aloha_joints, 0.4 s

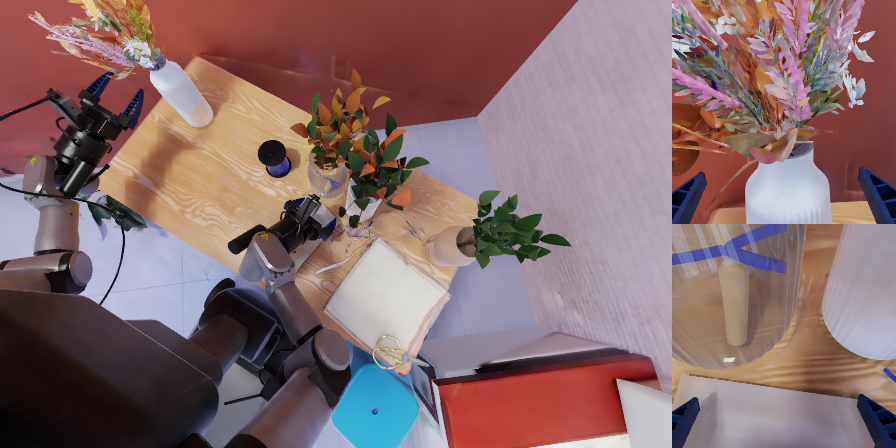R joints -35 -18 62 -83 16 72 -4, 451 -75 38, 73 -12 -68, -17 -99 0, 101. L joints -3 19 42 -75 -59 -46 16, 456 490 257, 99 -5 12, -5 -100 0, 95. Camera 290 -219 850, 18 10 -98, 48 -88 0
[-0.057, 0.333, 0.729, -1.318, -1.022, -0.800, 0.281, 0.93, -0.619, -0.312, 1.081, -1.453, 0.281, 1.257, -0.064, 0.99]

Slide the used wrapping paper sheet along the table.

[-0.057, 0.333, 0.729, -1.318, -1.022, -0.800, 0.281, 0.94, -0.633, -0.303, 1.081, -1.401, 0.279, 1.222, -0.055, 1.00]
